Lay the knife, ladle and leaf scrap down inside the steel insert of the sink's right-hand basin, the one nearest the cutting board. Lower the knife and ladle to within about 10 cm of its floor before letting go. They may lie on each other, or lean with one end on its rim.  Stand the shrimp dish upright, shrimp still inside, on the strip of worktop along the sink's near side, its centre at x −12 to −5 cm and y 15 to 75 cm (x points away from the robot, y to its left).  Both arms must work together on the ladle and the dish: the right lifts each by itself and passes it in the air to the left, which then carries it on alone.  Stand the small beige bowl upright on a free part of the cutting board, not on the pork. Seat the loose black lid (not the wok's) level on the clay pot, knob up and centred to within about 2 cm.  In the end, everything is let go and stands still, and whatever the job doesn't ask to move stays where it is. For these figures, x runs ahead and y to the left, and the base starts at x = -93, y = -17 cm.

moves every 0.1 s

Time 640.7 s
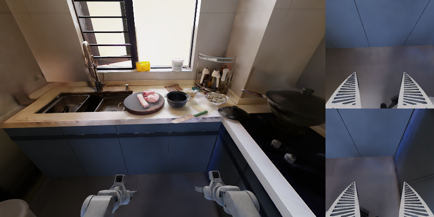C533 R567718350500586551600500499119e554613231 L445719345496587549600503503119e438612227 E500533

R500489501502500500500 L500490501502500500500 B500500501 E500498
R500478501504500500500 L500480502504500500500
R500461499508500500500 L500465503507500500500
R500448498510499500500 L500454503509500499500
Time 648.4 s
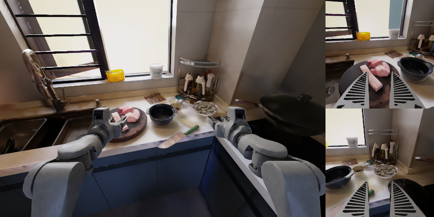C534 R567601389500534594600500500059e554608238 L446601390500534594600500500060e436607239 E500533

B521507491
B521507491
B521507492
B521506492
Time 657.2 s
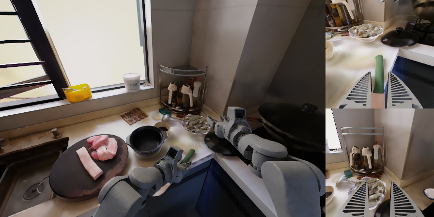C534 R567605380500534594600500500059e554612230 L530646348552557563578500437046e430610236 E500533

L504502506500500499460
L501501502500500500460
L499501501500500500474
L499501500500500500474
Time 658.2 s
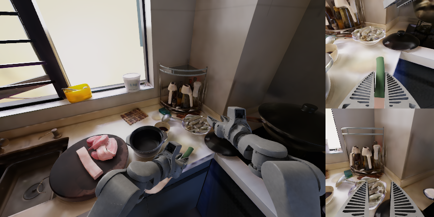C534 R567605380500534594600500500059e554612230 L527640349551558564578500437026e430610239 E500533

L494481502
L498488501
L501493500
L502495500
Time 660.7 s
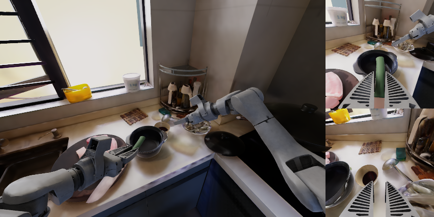C534 R522628398438566543569519570031e585591286 L470619344542548577590490457027e419597201 E500533

R486496517494492498500 L441502503497495502490e485491498
R490494513497495500500 L440502504497495502490e481489500
R494495507499497500500 L439502505497496503490
R498496504 L439502505497496503490
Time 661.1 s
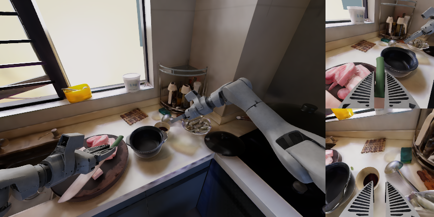C534 R517627402436570533563523574031e583581297 L441619346534553578593492464027e411593201 E500533

R499498502 L438502505497495502490
L438503505497495502490
L438503505497495502490
L438501505498495503490
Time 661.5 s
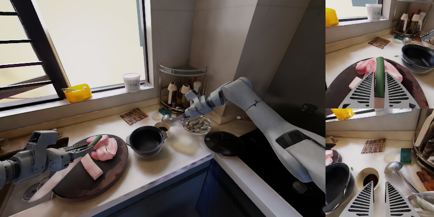C534 R517627402436569533563523574031e583581297 L416620348527557578596494471027e404588204 E500533

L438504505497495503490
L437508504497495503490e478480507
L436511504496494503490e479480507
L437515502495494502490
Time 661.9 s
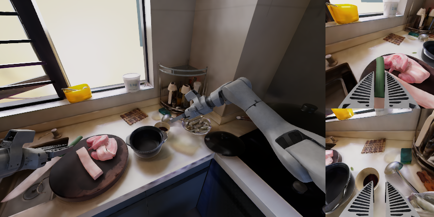C534 R517627402436569533563523574031e583581297 L391623350519561577598496479026e396582206 E500533

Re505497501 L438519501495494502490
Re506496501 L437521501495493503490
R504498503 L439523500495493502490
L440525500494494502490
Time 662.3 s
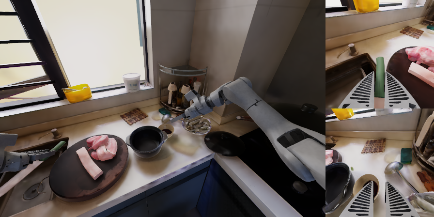C534 R517627402436570533563523575031e584580297 L366632350511567574599497488026e390576212 E500533

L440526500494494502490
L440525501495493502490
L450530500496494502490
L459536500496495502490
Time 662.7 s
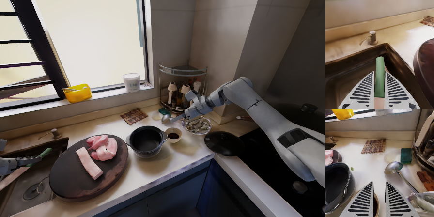C534 R517627402436569533563523575031e584580297 L347642350504571570600498495026e386573219 E500533

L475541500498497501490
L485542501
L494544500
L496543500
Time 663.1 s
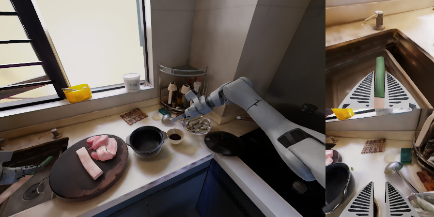C534 R517627402436569533563523575031e585580297 L341662350503573569600499497026e387576226 E500533

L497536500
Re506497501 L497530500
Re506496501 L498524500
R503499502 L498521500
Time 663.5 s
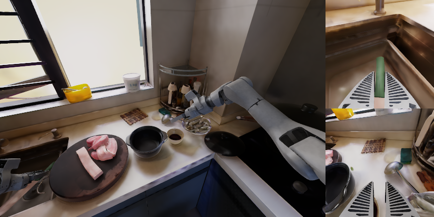C534 R517627402436570533563523575031e586579297 L341673350503573569600499498026e389579229 E500533

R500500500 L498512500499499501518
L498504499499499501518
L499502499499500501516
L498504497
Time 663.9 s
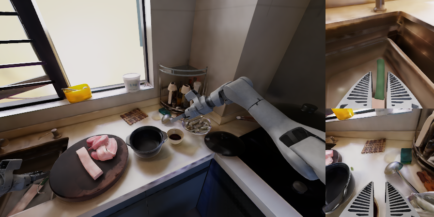C534 R517627402436569533563523575031e586579297 L341675351502572569600499498042e389580230 E500533

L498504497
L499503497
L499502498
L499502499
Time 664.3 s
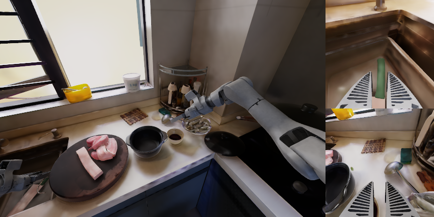C534 R517627402436569533563523575031e586579297 L341675350502573568600500498042e389580230 E500533

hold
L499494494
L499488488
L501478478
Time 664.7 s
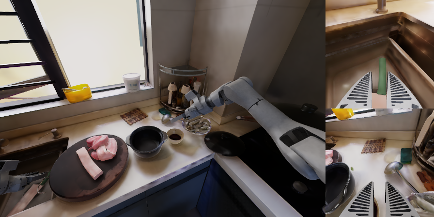C534 R517627402436569533563523575031e586579297 L339671347500573568600501499042e389579226 E500533

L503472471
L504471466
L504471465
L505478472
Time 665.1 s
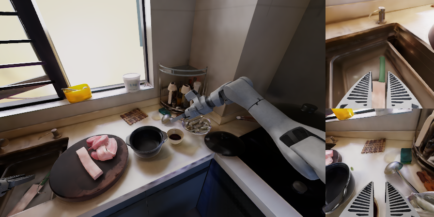C534 R517627402436569533563523575031e586579297 L339658335500573568600501499042e389575213 E500533

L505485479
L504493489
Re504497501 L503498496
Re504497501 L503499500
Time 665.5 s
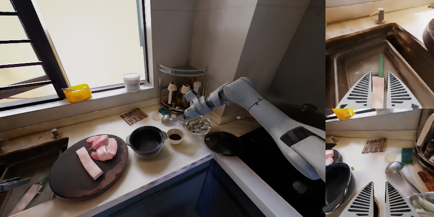C534 R517627402436569532562523575031e587579297 L339656331501574568600501498042e390573209 E500533

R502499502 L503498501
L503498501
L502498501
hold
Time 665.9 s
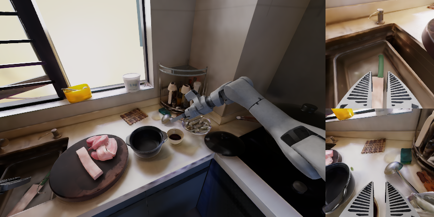C534 R517627402436569533563523575031e587579297 L340655331501573568600500498042e390573209 E500533

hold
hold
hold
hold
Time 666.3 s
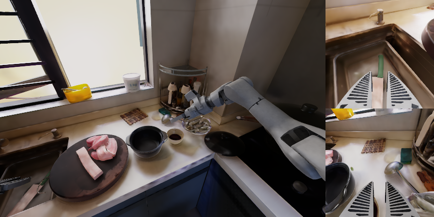C534 R517627402436569533563523575031e587579297 L340655331501573568600500498042e390573209 E500533

hold
R505499495500504501500
R510498490499508501500
R518505474496511499500
R521507465495513498500
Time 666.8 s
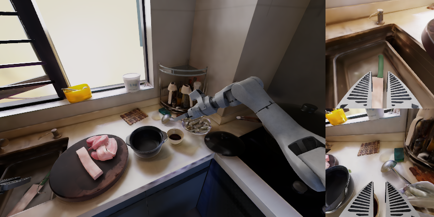C534 R523624399441569541572523565031e589583292 L340655331501573568600500498042e390573209 E500533

R515510467496510498500
R508510474497505498500
R514505483498506498500
R516503483497507498500
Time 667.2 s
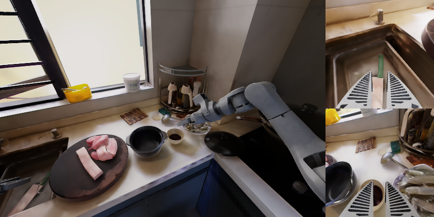C534 R526625389446571544579525556031e594587286 L340655331501573568600500498042e390573209 E500533

R516504481497507497500e518499487
R517503482498508497500
R515502485499509498500
R510506482497508498500e507507485
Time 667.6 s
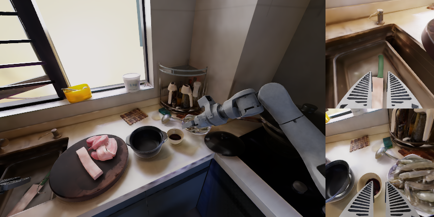C534 R532625383453574548586524546031e598588280 L340655331501573568600500498042e390573209 E500533

R508507482497509498500e512503484
R512503487499512498500
R508504489499509498500
R504504492499505499500e516494491
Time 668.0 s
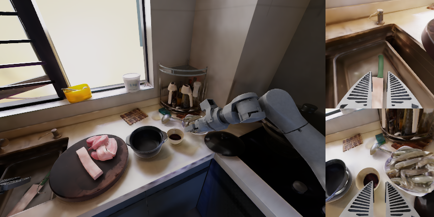C534 R535627378461576552591523533031e602590275 L340655331501573568600500498042e390573209 E500533

R501502496e514492495
R503498501
R499498500
R498498500
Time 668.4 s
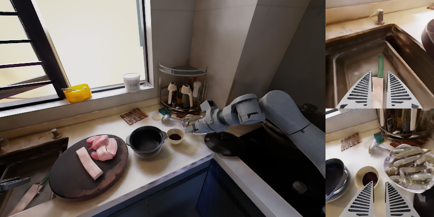C534 R536627378463577552592523532031e605588274 L340655331501573568600500498042e390573209 E500533

R498498500
R498498500
R498499500
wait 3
R496507505500500500493
R492514510500500500493
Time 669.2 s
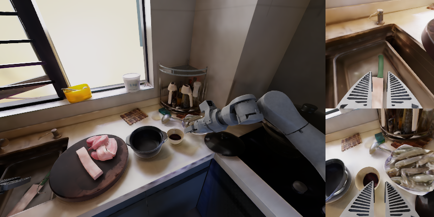C534 R534628379462576552592523533026e604588275 L340655331501573568600500498042e390573209 E500533

R489520513e497498506
R487522515e498496507
R495516519
R495514516
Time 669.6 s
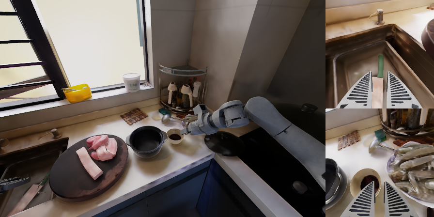C534 R530637384462576552592523533024e602589277 L340655331501573568600500498042e390573209 E500533

R494512510
R496509508
R499505505500501500475e501497503
R501502502500501500475e503496502
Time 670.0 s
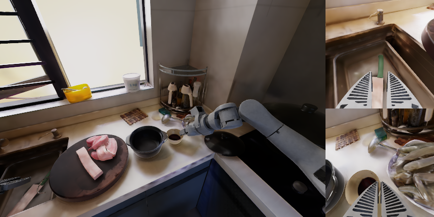C534 R528640387462576552592523532006e600589278 L340655331501573568600500498042e390573209 E500533

R503499502500500500493
R501499501500500500494
R501500500500500500494
R502497500
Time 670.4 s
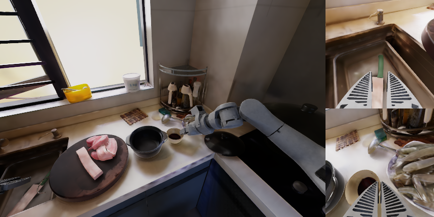C534 R528639387462576552592523533006e601588278 L340655331501573568600500498042e390573209 E500533

R502492499
R506483497
R510476495
R510479495
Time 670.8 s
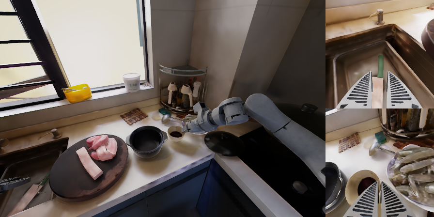C534 R530634385462576552592524532006e602587279 L340655331501573568600500498042e390573209 E500533

R508484496
R505492498e511489502
R503497500e508491502
R502496503
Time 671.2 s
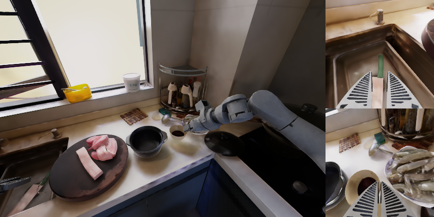C534 R532631384462577552592523532006e606584279 L340655331501573568600500498042e390573209 E500533

R499496502
R499497501
hold
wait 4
R496490498500497500494
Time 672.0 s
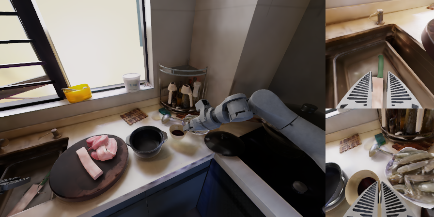C534 R532630384462576552592523533006e606583279 L340655331501573568600500498042e390573209 E500533

R492481496500494500494
R482469492500489499494
R473461488500485499494e502471526
R458466486501484499494e497473528
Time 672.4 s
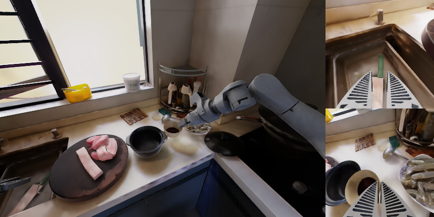C534 R521618379453577544585524547006e605576287 L340655331501573568600500498042e390573209 E500533

R452471487502486499494
R443481483501486500494
R440489481501486499494
R439492480500486499494e476486525
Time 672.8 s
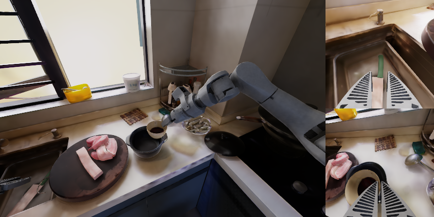C534 R498612372446577534574524563006e596572297 L340655331501573568600500498042e390573209 E500533

R438491480500487500494e476482524
R439487485502489501494
R438492482502489500494
R437498478501489500494
